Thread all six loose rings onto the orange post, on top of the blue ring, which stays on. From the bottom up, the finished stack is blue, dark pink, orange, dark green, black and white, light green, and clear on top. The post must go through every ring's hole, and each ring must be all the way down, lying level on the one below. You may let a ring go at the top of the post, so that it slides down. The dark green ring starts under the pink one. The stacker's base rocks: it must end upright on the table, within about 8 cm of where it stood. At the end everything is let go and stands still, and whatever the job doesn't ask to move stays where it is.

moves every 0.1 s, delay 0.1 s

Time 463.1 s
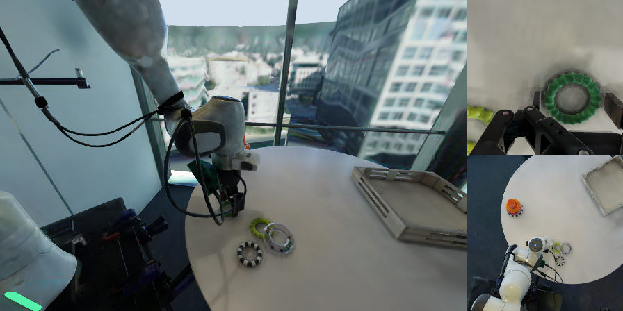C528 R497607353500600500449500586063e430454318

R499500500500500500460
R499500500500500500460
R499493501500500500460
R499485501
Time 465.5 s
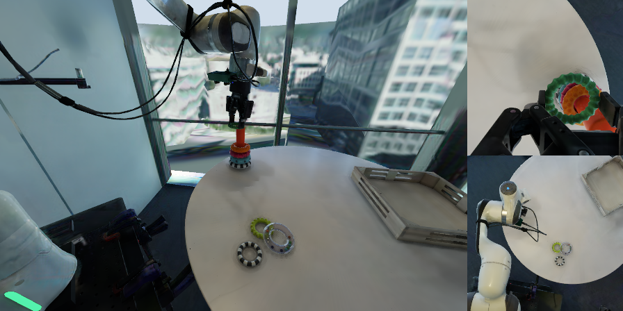C528 R503553410489599493447500585063e428458331

R514498527494503500490
R514500524494503500490
R513500523494504500490
R512500521494504500490
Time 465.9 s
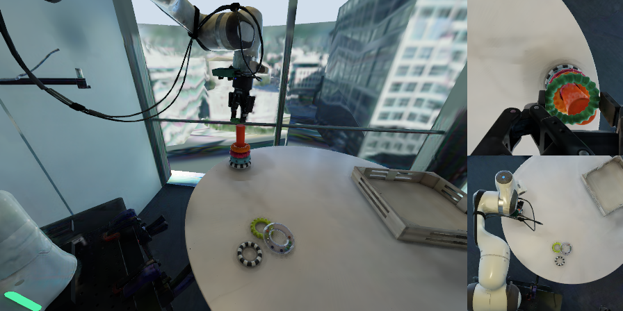C528 R505552418487599491446501584063e433465337

R510503517494504499490
R509505514494503499490
R508506511494503499490
R508506509494503499490
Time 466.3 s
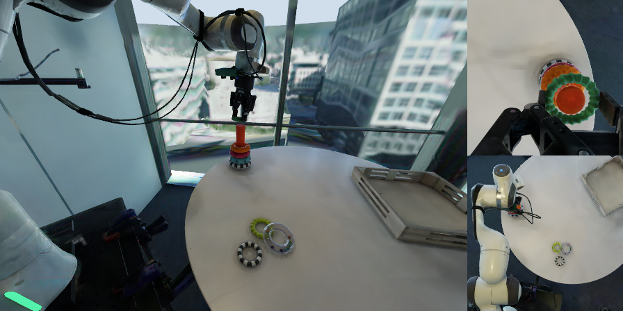C528 R506553423485598489446501584063e436471342

R508506507495504499490
R507507505495504499490
R506508503495504498490
R505506501495504498490
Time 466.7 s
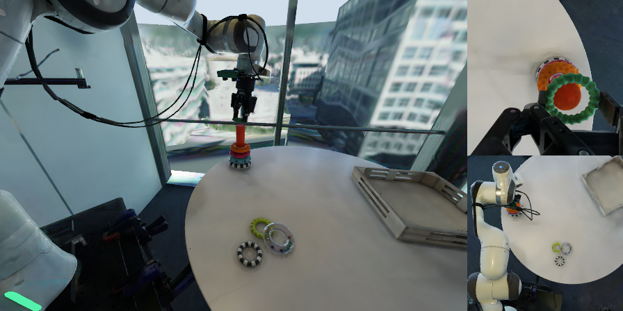C528 R507555425484598488446502584063e438475344

R504504499495504498490
R504501498496503498490
R504500498496503498490
R503500497496503498490
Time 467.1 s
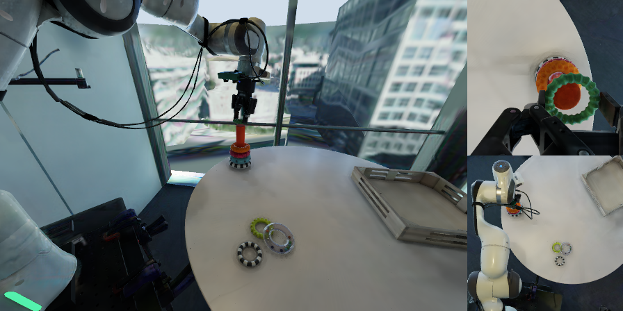C528 R508556426484598488446502584063e438476345

R503500497496503498490
R502501498496503498490
R501501500498502498490
hold
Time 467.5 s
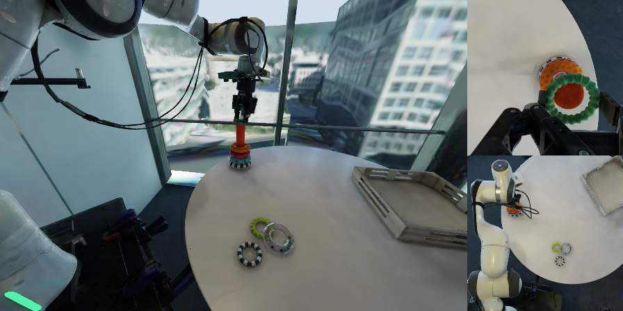C528 R508556425486598485448505586063e439477346

hold
hold
hold
hold
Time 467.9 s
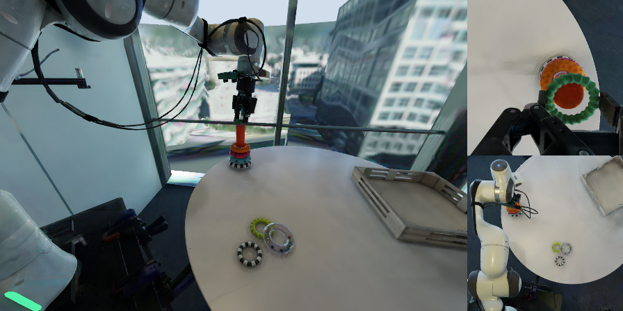C528 R508556425486598485449506586063e439477346

R500503499
R500507498
R498508496
R496509494
R495509493
R495508492
R495507492502500498490
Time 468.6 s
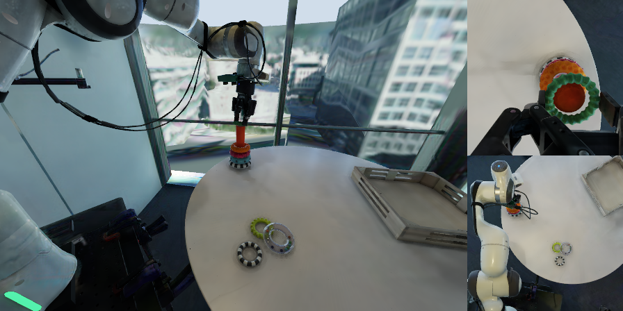C528 R508559425486598484449506586063e438477346

R496505493504500497490
R497504493506500494490
R498504493508500493490
R497503492508500493490
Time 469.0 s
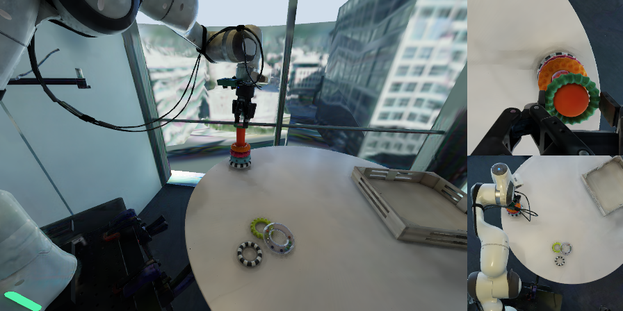C528 R509562427490599489449504586063e437474344

R495503491508500493490
R494501490505501495490
R492499489503501497490
R493498489
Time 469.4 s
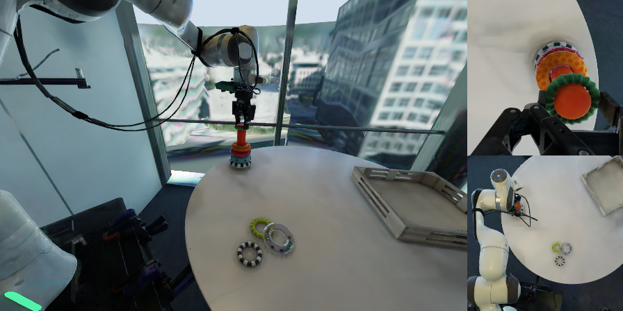C528 R509563427496600495449502586063e435470342

R494497490
R495498491
R496498491
R496499491
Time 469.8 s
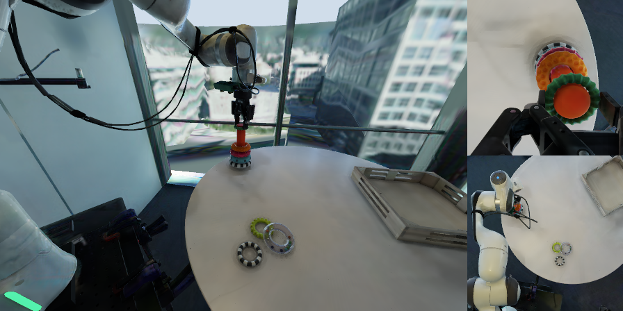C528 R509562427497600496449502586063e434468340

R495501492
R496503495
R497503498
R498503501
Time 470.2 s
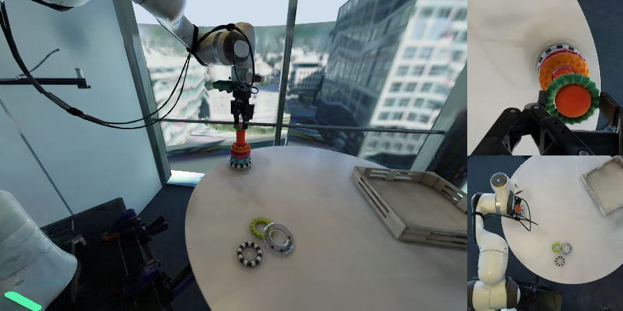C528 R508562424497600496450502586063e433466339

R500502502
R500501502
R501500502
R501500502
R501500502
R501500502
R501500502
R501500502
R501500502
R501500502
R501500502
R501500502
hold
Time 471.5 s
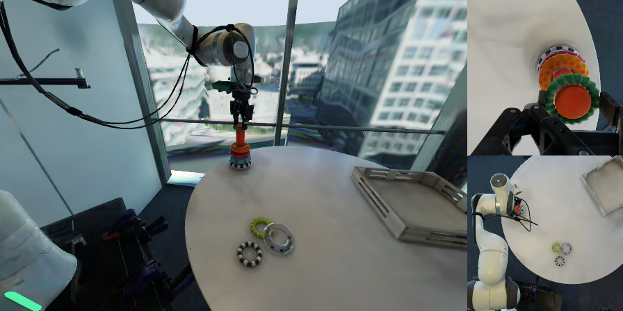C528 R508562424497600496450502586063e433466339

hold
hold
hold
hold
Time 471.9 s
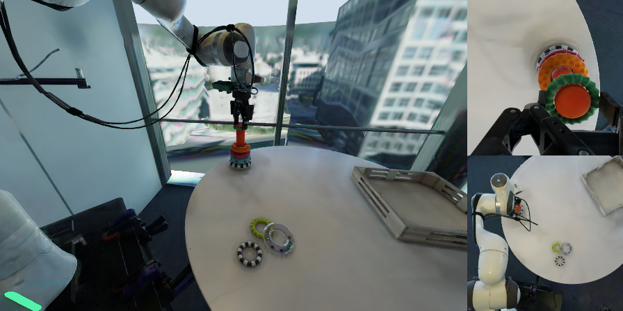C528 R508562425497600496450502586063e433466339

hold
R499500499500499501524
R499500499500499501524
R499491495500499501524
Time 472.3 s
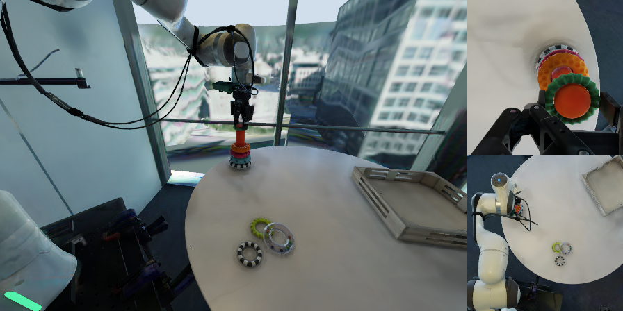C528 R508562425497600496450501587069e433466339

R500482491500499500517
R500476478500499500508
R498473465
R496476462
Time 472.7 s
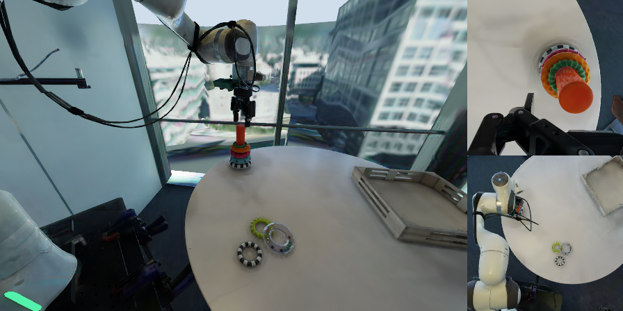C528 R510558422496600496451501587087e432464337

R493484454
R490492449
R489498444
R490500457
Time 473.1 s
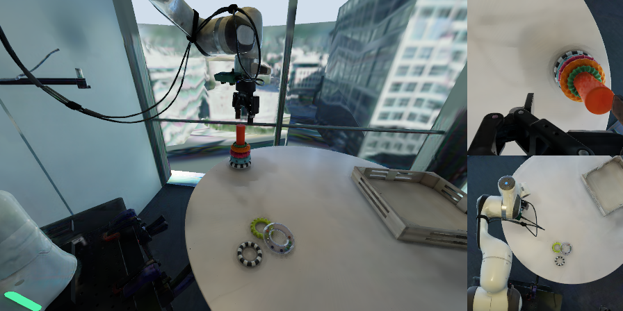C528 R510554411495600495451502587087e430460331

R492502456501498498500
R492505454502498498500
R492507448502498497500
R493505458502498497500
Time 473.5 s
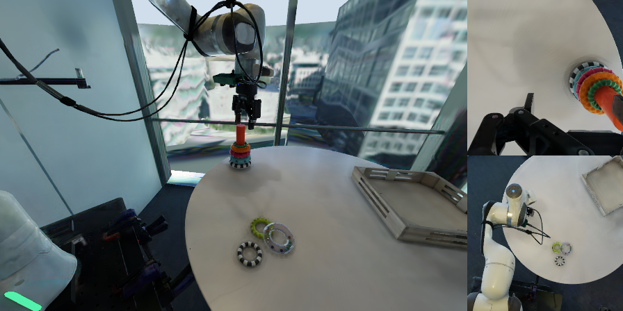C528 R511556399495600495451502587087e427455326

R492506457502498497500
R491508456502498498500
R492511450502498498500
R492508460502498498500
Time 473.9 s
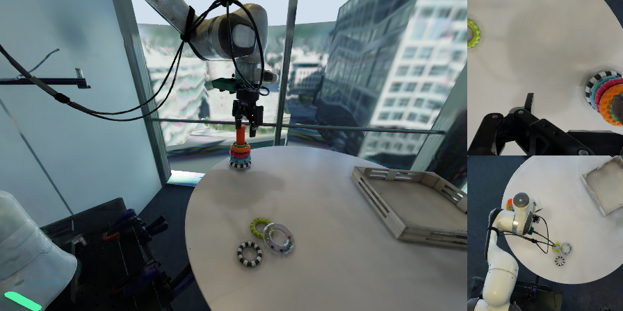C528 R511559388495600495450501587087e424452321

R493508459502498497500
R492510458502498497500
R492512453502498497500
R492509462502498497500
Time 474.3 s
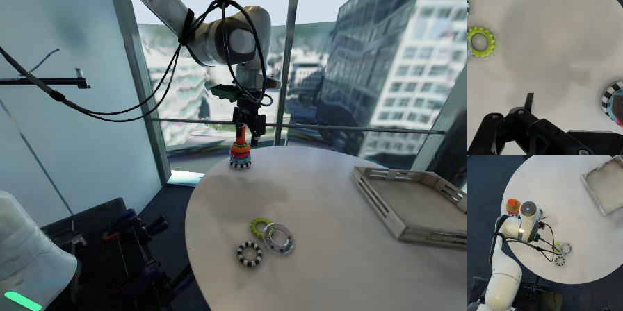C528 R511563377495600496450502587087e422450318

R492510460502498497500
R492511459503498497500
R492514454503498497500
R492510463502498498500
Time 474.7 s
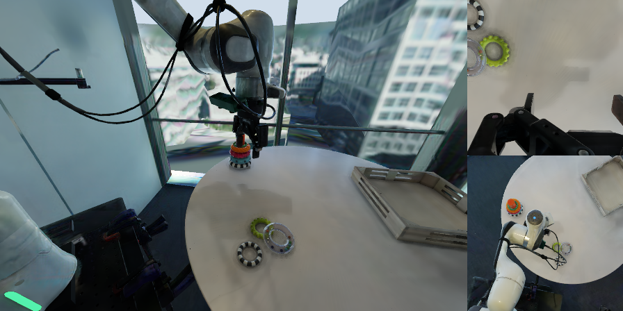C528 R511567367496600496450501587087e420449315

R492511462502498497500
R492512461502498497500
R492515456502498497500
R492510465502498497500
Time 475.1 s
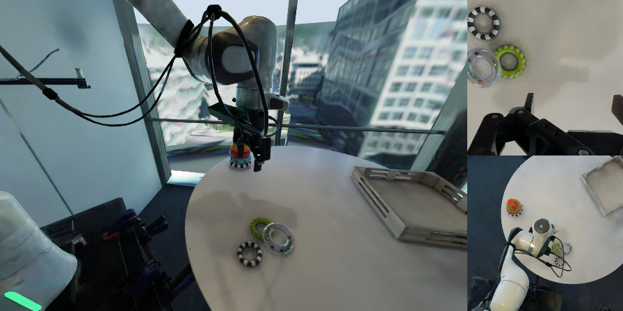C528 R512572356496600497450501587087e419448312

R492511464502498497500
R492513463503498497500
R492516458503498497500
R492512466502498497500
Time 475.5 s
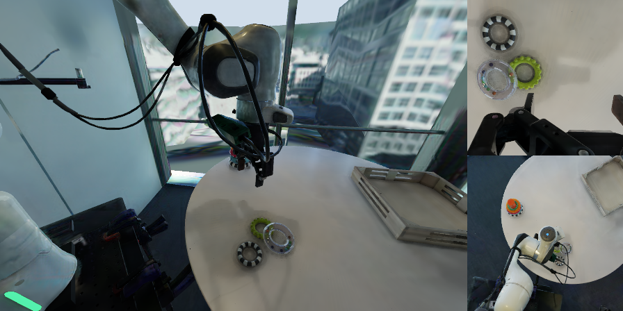C528 R512577346497600497450500587087e420448310

R492514465502498497500
R492516465502498497500
R493520460502498497500
R494515469502498497500
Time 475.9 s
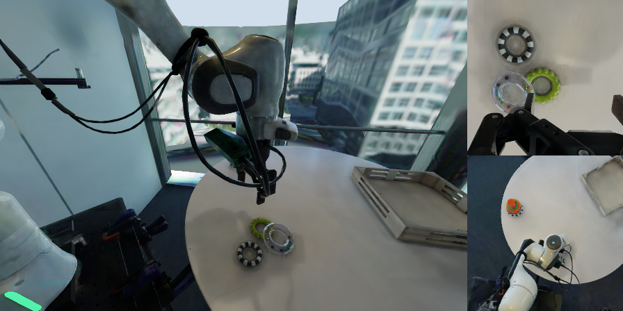C528 R511582336497600498450500587087e420448308

R495518469502498497500
R495522469501498497500
R496528464501498498500
R496523471
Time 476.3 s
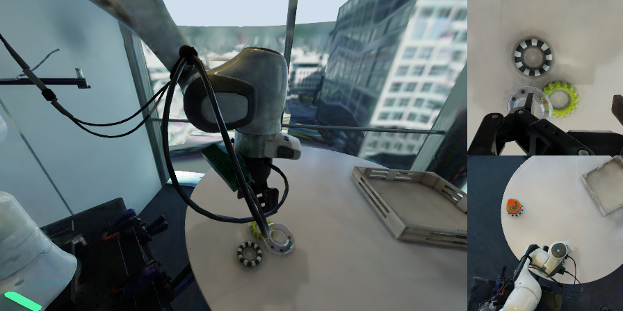C528 R511588327498600499451500587087e423448307

R497526472501498498500
R497526475501498497500
R497525477501498497500
R496525480501498497500
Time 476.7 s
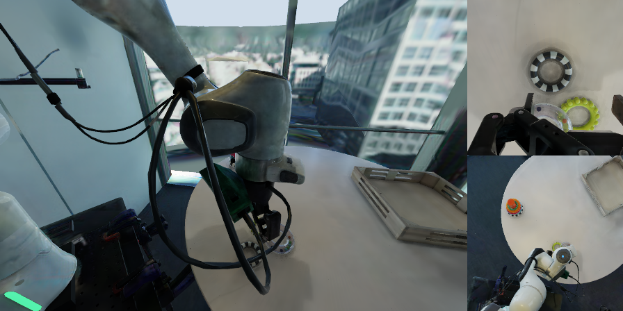C528 R511595319498600499451499587087e427451307

R496523483501498498500
R497520487
R497516489
R498513492500498497500
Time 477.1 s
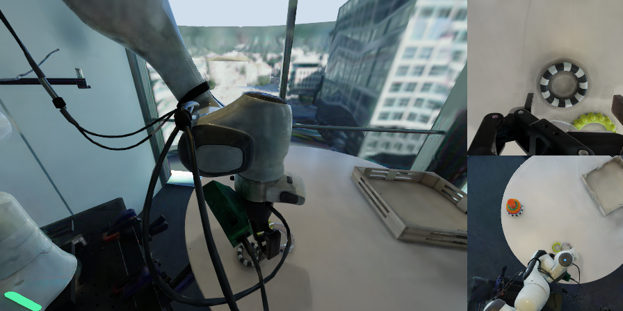C528 R511602316497600500451499587087e431453307

R498510494500498497500
R498509495500498497500
R498509495
R498508495
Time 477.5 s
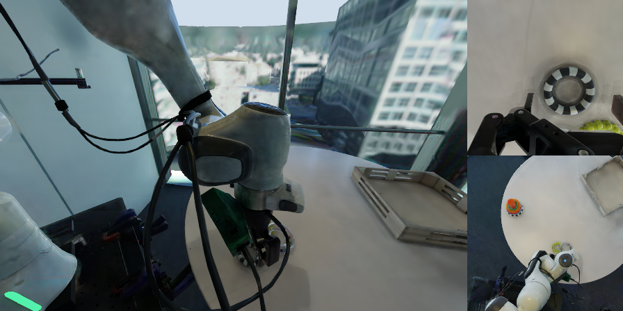C528 R511605315498600500451499587087e434454307

R497508495
R498505496
R498503496
R498501497
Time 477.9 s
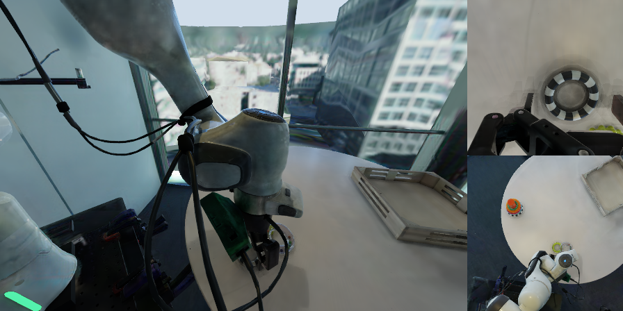C528 R511607315498600499451500587087e435455307

R498499497
R499499497
R499499497
R497499497
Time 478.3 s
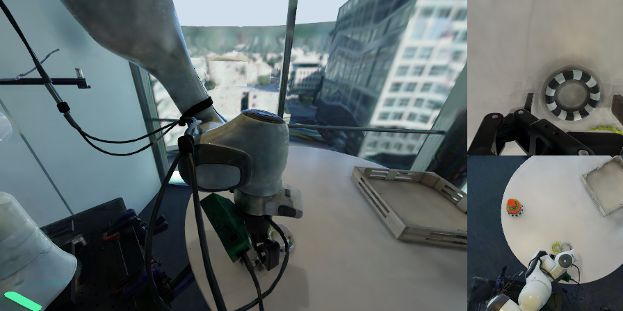C528 R511607314499600500450500587087e435455307

R496499498
R496499499
R497498500
R499497500
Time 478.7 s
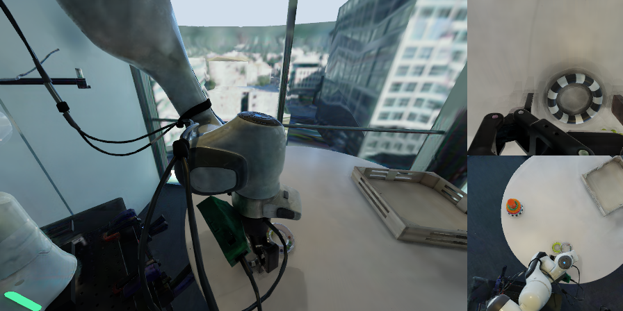C528 R511608314500600500449500586087e435455307

R499496501
R499496501
R499497501
R499498500
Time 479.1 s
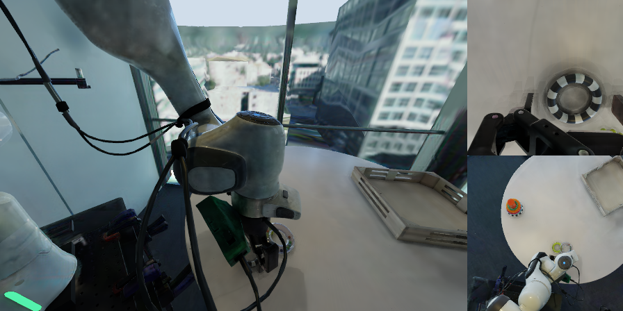C528 R511607314501600500449500586087e435455307

hold
hold
hold
hold
R500501500500500501460
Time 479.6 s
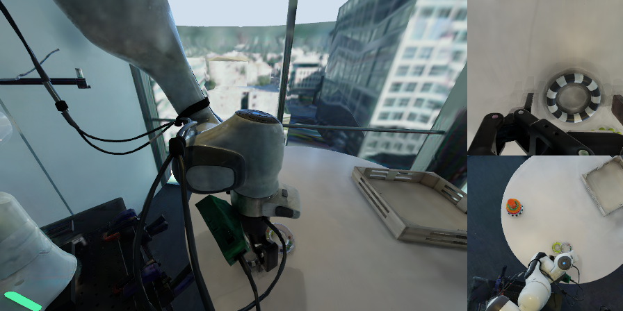C528 R511607314501600500449500586087e435455307

R500501500500500501460
R500501500500500501460
R500501500500500501460
R500501500500500501460
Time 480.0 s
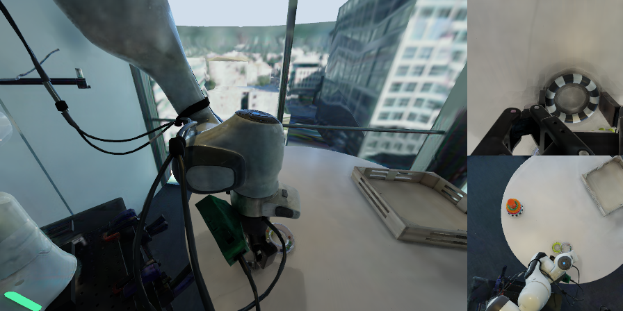C528 R510607314500600500449500586060e435455307

R500501500500500501460
R501493501500500501460
R501485502500500500460
R501471510
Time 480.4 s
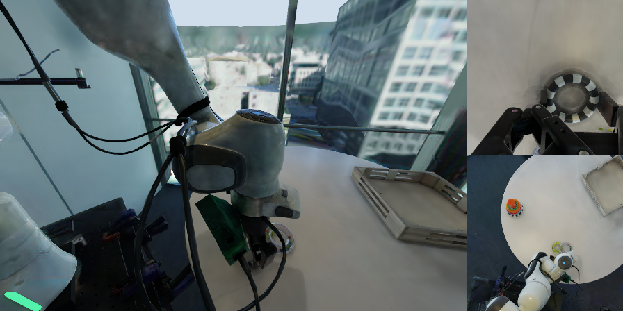C528 R510606314499600500449500586060e433454307

R502458518
R501447533499502500490
R501441545498505500490
R501442555496509500490
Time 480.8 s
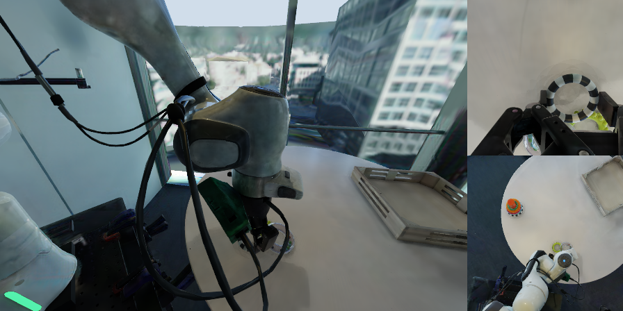C528 R510594321498600501449498586060e426450307

R501446559495512500490
R501453561494513500490
R502458561494514500490
R504466554494513500490
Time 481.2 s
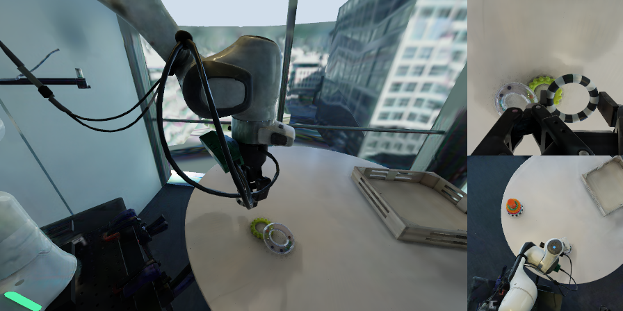C528 R509578341497600499458499591060e418447308

R506473547494512500490
R507478542494512499490
R508486528495509499490
R508489529495509499490
